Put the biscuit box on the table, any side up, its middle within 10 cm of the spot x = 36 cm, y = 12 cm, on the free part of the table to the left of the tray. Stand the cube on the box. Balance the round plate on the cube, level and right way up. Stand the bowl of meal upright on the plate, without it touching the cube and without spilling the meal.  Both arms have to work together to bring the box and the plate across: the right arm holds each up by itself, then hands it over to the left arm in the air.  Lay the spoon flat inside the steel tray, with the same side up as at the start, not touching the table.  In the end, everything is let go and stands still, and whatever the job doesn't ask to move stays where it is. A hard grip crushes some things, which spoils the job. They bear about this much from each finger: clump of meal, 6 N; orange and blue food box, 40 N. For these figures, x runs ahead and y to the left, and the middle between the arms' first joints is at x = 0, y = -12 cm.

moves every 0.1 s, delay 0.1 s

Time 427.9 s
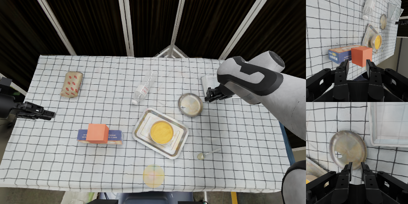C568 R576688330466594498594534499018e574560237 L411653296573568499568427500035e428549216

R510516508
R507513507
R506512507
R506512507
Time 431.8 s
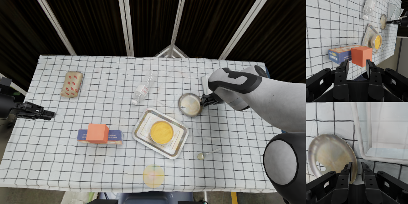C568 R576708332466594501594534499018e577570248 L411653296573568499568427500035e428549216

R501501499499500501482
R501500499499500501482
R501500500499500501484
R501501499499500501493
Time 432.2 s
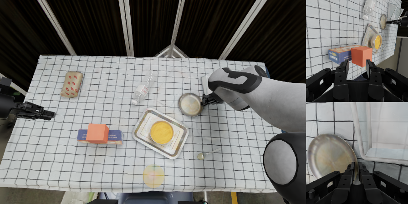C568 R576708333466594501594534499007e577570248 L411653296573568499568427500035e428549216

R501501498499500501493
R501501498499500501493
hold
hold
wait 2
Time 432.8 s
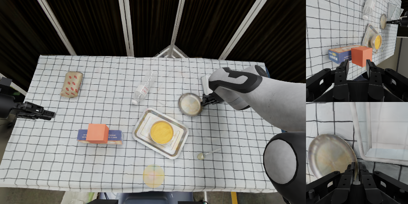C568 R576708333466594500594534499007e577570248 L411653296573568499568427500035e428549216

hold
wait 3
R499488499 L508499500
R499476499 L517499500
R496461499500500503493 L527498500
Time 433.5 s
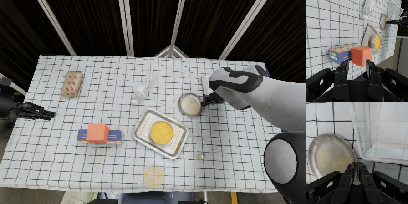C568 R576708332465594500594535498007e577570247 L412654296573568499568427499035e428549216

R494447499500500505493 L535496500
R492436499501500507493 L539495500
R493445500501500506493 L530495500
R489445498502501506494 L530495500
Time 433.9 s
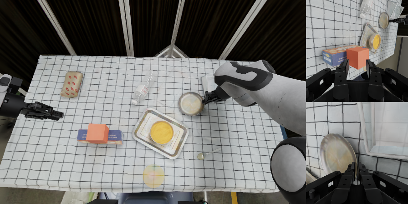C568 R575699332461592498592539499006e577567244 L420654296573569497569427499035e429547213

R486446497501501507494 L531495500
R482444495501501508494 L536495501
R485452495501501507494 L531495501
R480453490501501506494 L534495502501498499500
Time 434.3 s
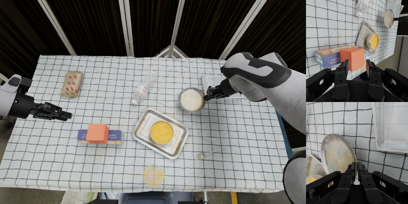C568 R573687332454589499589546499006e577562239 L428653296572569497569428499035e431546208

R475455485501501506494 L535494503502497498500
R469454479501501506494 L539494503502497498500
R473462479501501505494 L533494503501497497500
R471467472501501503494 L534494503501497497500
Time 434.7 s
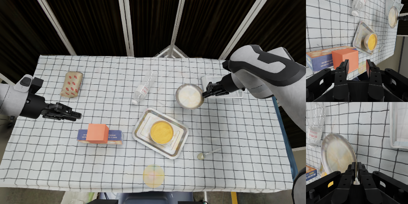C568 R567677331448585499585552499006e576558234 L436653295571570497570429498035e432546204

R468471467501501503494 L534494503501497497500
R463473462500501503494 L538495504501497498500
R468477466 L532495503501497498500
R467478465 L534494503501498498500
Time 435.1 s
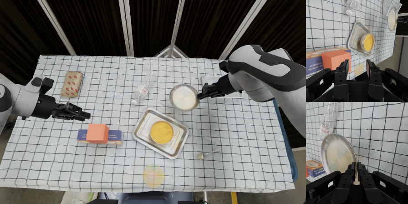C568 R558671326444583499583556499006e574554228 L445652295571570498570429498035e433545200

R466479464501502501494 L535494503501498497500
R461479461 L538494503500497497500
R468481466 L532495503500497497500
R468482465501502499494 L534495502500497497500
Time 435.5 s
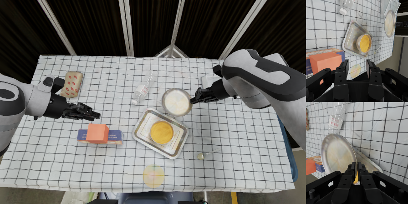C568 R549668318441581498581559500006e571551221 L453652295571570498570429498035e433545198

R467482466502503500494 L535494502501498497500
R464482464501504500494 L538494503501498497500
R471485469502503499494 L533494502500498497500
R471485468502503498494 L532494502500497497500
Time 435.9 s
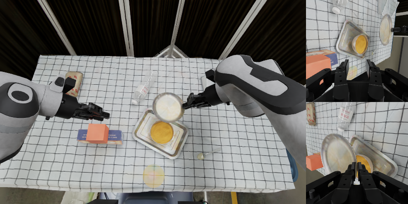C568 R539664311438578497578562500006e567548214 L462651295571570498570429498035e434545196

R473485469502504498494 L530494502500497497500
R473485470501504498494 L529494502500497497500
R476487471501504498494 L527494502500498497500
R480488475501504498494 L523495502500498497500
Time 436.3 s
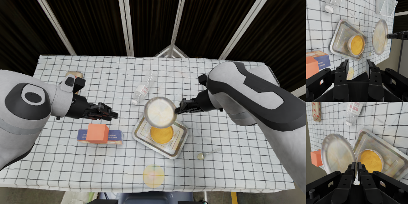C568 R530661305436577497577564501006e565546208 L469651295571570498570429498035e435545195

R484490478501504498494 L520495502500498497500
R488491481501504497494 L516496502500497497500
R490492483501504497494 L515495502500497497500
R491493485501505497494 L514495502500497497500
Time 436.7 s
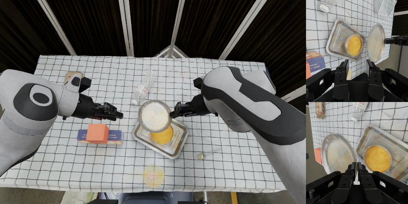C568 R525660300435576497576565501006e563546203 L473651295571570498570429498035e435545194

R491493486502505497494 L513495502500498497500
R491493486502504497494 L513495502500498497500
R491493485502504497494 L513495502500498497500
R494493487501504497494 L512496502500498497500
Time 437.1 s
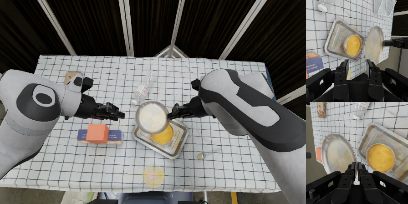C568 R523659299435576497576565501005e562545201 L475650295571570498570429498035e435545194

R496494489501504497494 L511496502500498497500
R498495490501504497494 L509496502500497497500
R499496491501504497494 L508496502500497497500
R499496491501504497494 L508496501500497497500
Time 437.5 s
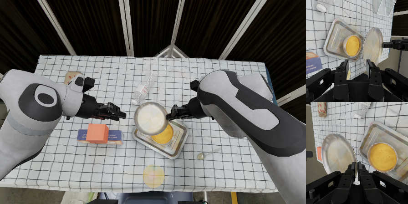C568 R522658298435576497576565501005e562545200 L476650296572570498570428498035e436545194

R499496492501504497494 L507496500
R499495492501503497494 L505497500
R499494494502502498494 L502498500
R500495497
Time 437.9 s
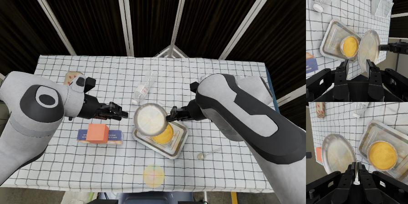C568 R521658296436577499577564499005e562545197 L478649296573568499568427499035e435545194

R501497499
hold
R500502502
R500503503
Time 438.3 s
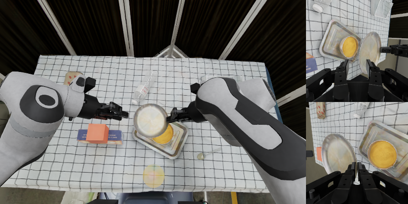C568 R521657295437578501578563499005e561545193 L478649296573568500568427500035e435545193

R500503503
R500503503
R500503503
R500503503
R500503503
R500502503
R500501504
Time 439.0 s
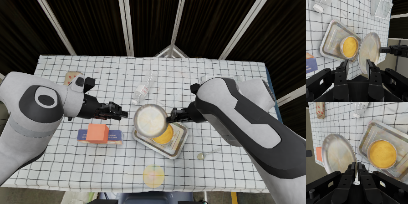C568 R522657295437578501578563499005e561545194 L478649296573568500568427500035e435545193

R500499504
R499498504
R500498503
R500498502
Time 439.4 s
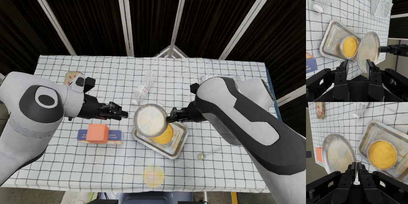C568 R521658296437578500578563499005e561545195 L478649296573568500568427500035e435545193

hold
hold
hold
hold
hold
